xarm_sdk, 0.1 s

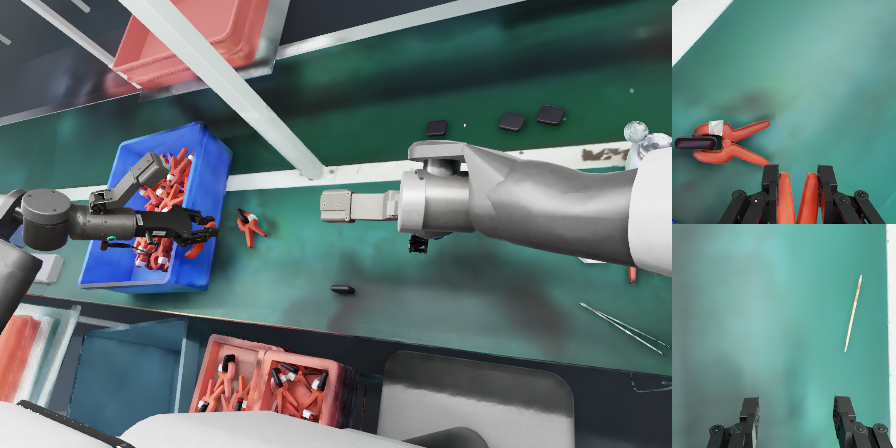R 379 -7 114, 26 38 -89, 96 -3 27, 45. L 362 381 158, 29 -39 -87, -75 -66 5, 24. Camera 154 -202 710, 31 47 -83, 16 -88 -44
right.set_servo_cartesian([379.3, -7.2, 114.1, 163.2, -21.7, 94.9])
right.set_gripper_position(533)
left.set_servo_cartesian([361.9, 381.0, 158.4, 176.8, -28.8, -47.3])
left.set_gripper_position(278)

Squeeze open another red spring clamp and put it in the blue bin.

right.set_servo_cartesian([337.2, 39.1, 96.0, 170.9, -26.1, 94.8])
left.set_servo_cartesian([372.8, 454.2, 165.2, 178.4, -28.6, -35.1])
left.set_gripper_position(0)
